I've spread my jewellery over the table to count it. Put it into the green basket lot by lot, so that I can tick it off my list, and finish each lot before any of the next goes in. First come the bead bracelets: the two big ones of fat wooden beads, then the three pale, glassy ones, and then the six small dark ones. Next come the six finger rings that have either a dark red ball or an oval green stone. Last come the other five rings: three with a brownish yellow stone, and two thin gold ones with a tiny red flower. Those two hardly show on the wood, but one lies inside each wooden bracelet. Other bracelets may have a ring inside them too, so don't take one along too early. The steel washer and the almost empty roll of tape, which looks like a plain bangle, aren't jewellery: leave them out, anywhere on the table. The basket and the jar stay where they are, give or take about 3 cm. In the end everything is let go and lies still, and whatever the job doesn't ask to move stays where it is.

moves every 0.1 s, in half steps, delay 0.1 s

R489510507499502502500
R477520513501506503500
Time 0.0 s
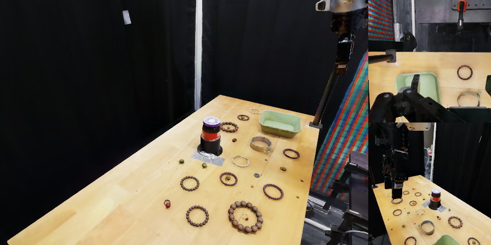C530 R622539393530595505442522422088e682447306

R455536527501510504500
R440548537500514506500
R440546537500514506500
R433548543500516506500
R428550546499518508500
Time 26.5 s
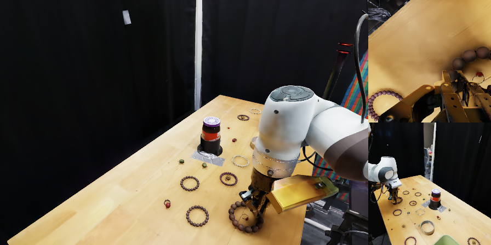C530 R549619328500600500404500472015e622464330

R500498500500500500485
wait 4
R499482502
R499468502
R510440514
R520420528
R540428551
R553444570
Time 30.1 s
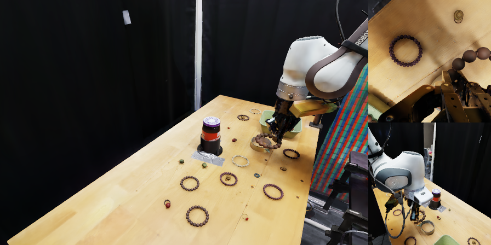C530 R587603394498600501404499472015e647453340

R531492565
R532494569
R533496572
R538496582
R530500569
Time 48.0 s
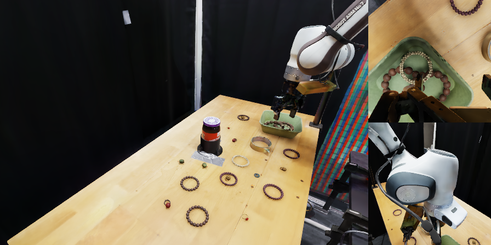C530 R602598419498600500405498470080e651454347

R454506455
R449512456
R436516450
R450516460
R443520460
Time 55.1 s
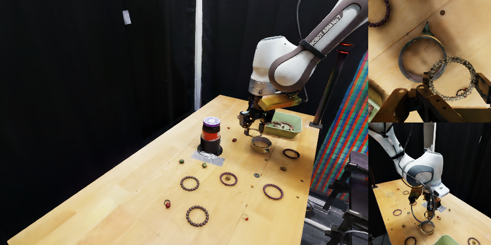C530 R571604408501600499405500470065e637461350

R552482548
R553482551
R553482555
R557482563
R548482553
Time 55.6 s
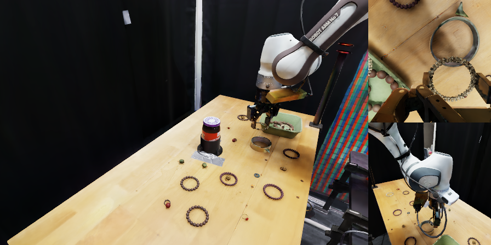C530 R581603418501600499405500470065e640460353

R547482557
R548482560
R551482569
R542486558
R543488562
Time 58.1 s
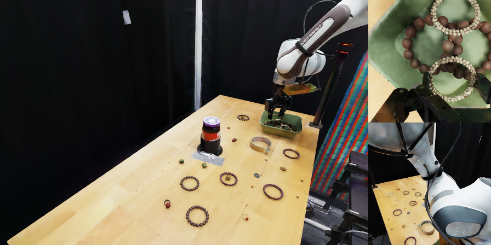C530 R611611450501600497405500470065e645469369

R493516515506502502490
R493510515506502502490
R493506516506502502490
R493504516506502502490
R493504516506502502490
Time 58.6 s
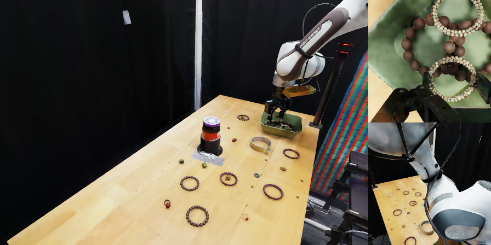C530 R611613450501600497405500470065e645470370

R494504513506502502490
R495504509
R498502506
hold
hold
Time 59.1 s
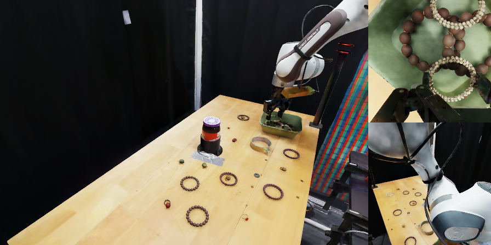C530 R610614452500600500404500471065e644471370

hold
hold
hold
hold
R501498498500500500514
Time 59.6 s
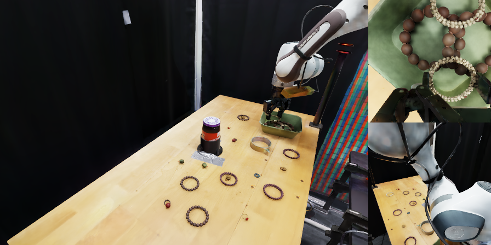C530 R610613452500600500404500471065e644471370

R501496498500500500509
R501482496500500500509
R502466494
R498434480
R497406465
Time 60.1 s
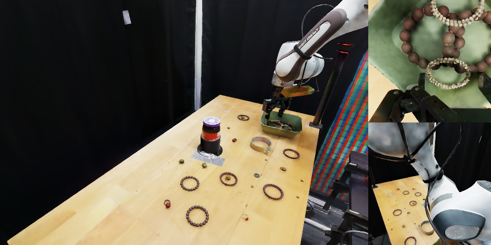C530 R609611453499600501404500471073e645469368

R488414433496500499506
R480430405494502498506
R474452386494502498505
R483472404495502496500
R483484404
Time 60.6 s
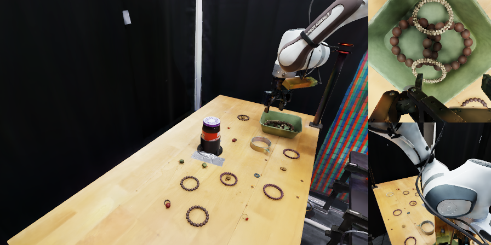C530 R602601441499600500405499470080e646462360

R480492407
R473496401
R479494417
R476494419
R477494417
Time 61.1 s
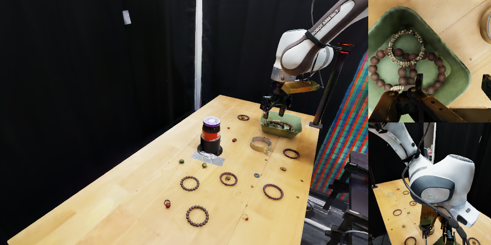C530 R597601428499600498404499471080e645459354

R471494408
R479494424
R477494421
R476494419
R472496411
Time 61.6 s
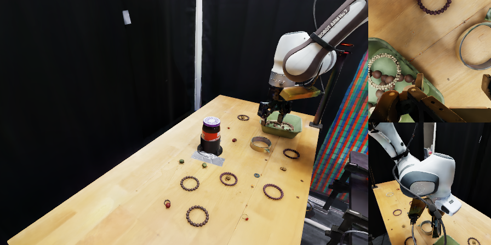C530 R590602415499600498404499471080e644457349

R478494425
R477494423
R475494420
R472494413
R477494427
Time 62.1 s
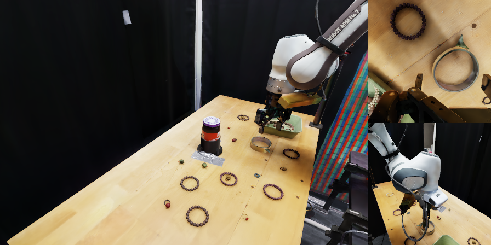C530 R582603402500600498404499471080e643456345

R476494425
R477494423
R471496415
R479496430
R477496427
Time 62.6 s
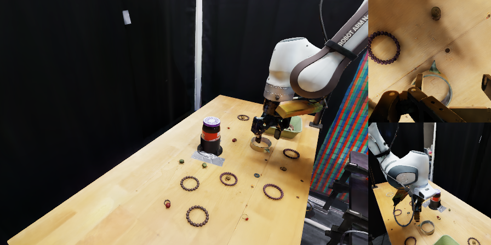C530 R575604388500600498404499471080e641455341

R476496425
R470496417
R479494430
R477496429
R476496427
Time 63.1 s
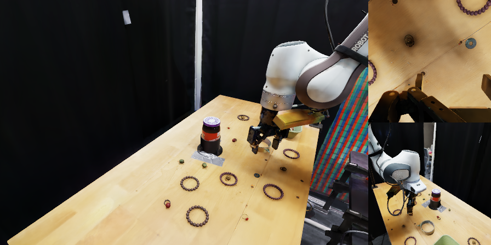C530 R567605373500600498404499471080e639455338

R470498419
R478498432
R474500431
R472502430
R467504422
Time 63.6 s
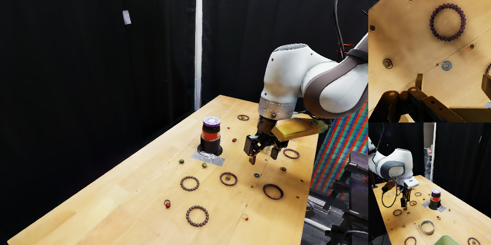C530 R561605361500600498404499471080e637455335

R471506434
R467508433
R461510433
R455510424
R462510437
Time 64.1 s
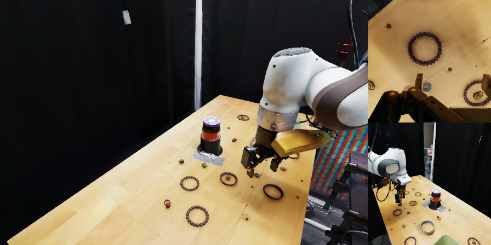C530 R555605348500600499404499471080e634456332

R460510434
R459510432
R455510424
R464508438
R463510433
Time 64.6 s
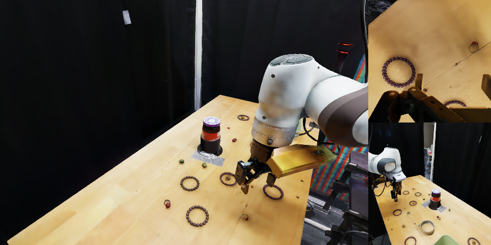C530 R547606334499600499404498471080e630458329

R463510433
R458510423
R466508436
R467508434
R465508434502498494500
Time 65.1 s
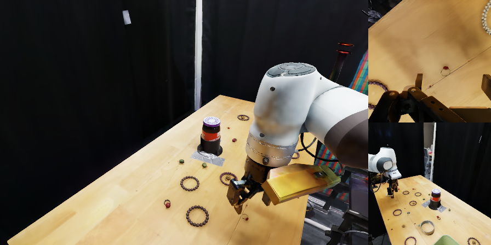C530 R540607321497600498404497471080e625461326

R461508426502498494500
R469508439502500494500
R469510435504500493500
R465512434504500493500
R462514429504500493500
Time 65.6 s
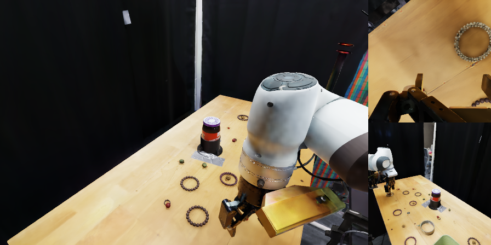C530 R533608308497600498405497470080e620465323

R472512449504502493500
R478524459504502493500
R482532471504502495500
R485536476504500495500
R489530484504500495500
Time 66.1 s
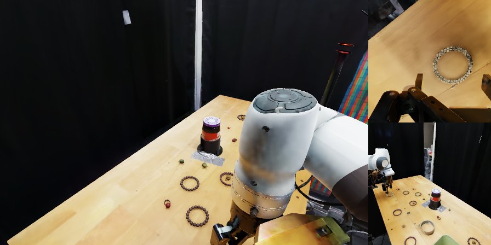C530 R528612299498600498405497470080e615469320

R492530493504500495500
R494528500505502497500
R497526503505502497500
R497524503
R497518501
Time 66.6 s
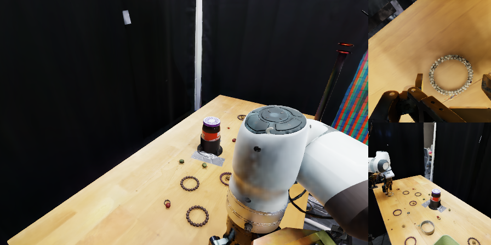C530 R527617297500600498405499470080e611473319

R495518503
R495520503
R495522503
R496518501
R496514501
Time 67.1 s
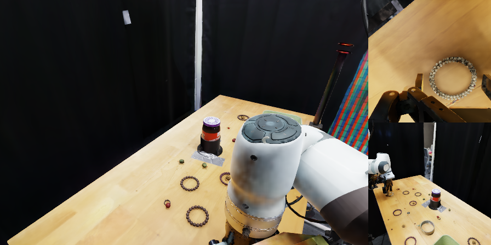C530 R527620297500600498405500470080e610474319

R496508501
R495504503
R497502503
R497502503
hold
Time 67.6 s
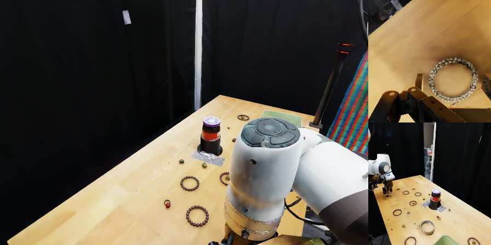C530 R527621298500600499405500470080e609475319

hold
hold
hold
hold
hold
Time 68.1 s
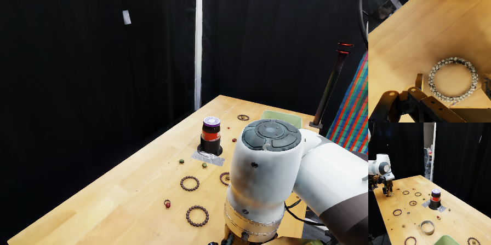C530 R527621298500600500404500470080e609475319

hold
R500500500500500500460
R500500500500500500460
R500500500500500500460
R500500500500500500460
R503500499500500500460
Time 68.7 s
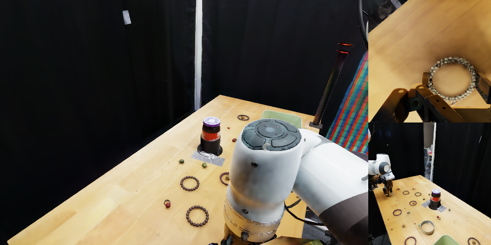C530 R527621298500600500404500470065e609475319

R503500499500500500460
R503500499500500500460
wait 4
R502484501
R502468501
R513442519
R526418538
R547420562
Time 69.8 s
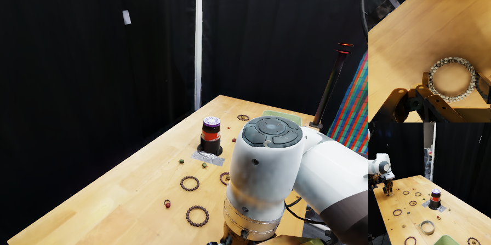C530 R526616299497600500404497471065e612472320

R568432581
R581446587498496493490
R573460568498496493490
R570468563497496495490
R571472561496496494490
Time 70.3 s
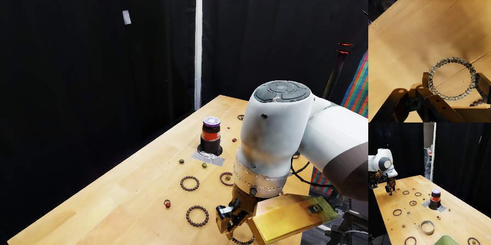C530 R534610314499600502404499472065e620465324

R572476570495496496490
R559478557496496499490
R558476561
R559476564
R565476572
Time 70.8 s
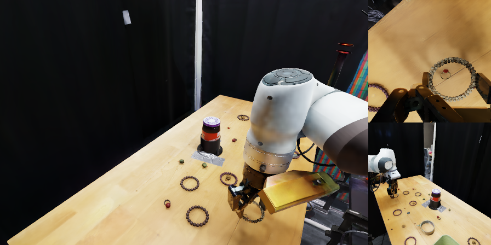C530 R542609324500600501404501472065e625461327

R556478560
R557478563
R559478565
R562478573
R553480562
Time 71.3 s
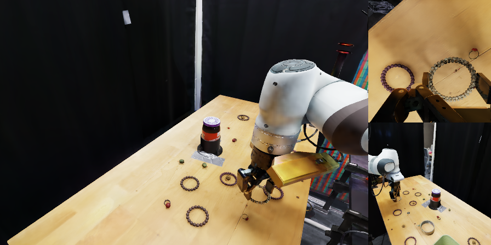C530 R551608337500600501404501472065e630458329

R555478564
R557478565
R561478572
R552480559
R553480562
